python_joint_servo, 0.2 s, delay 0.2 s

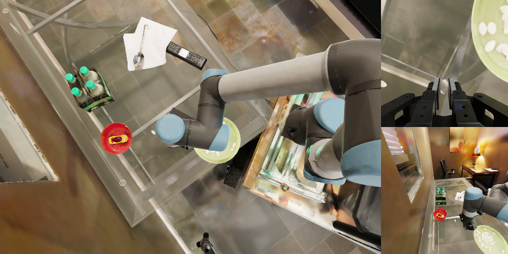R joints -164 -74 121 -137 -90 -250, 425 262 54, -1 0 -100, -100 7 1, 11. Camera 335 338 975, 7 -15 -99, -91 -42 0
arm.servo_j([-2.859, -1.284, 2.120, -2.400, -1.570, -4.357])
arm.gripper.move(0.011)

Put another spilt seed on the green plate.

arm.servo_j([-2.853, -1.480, 2.397, -2.484, -1.570, -4.350])
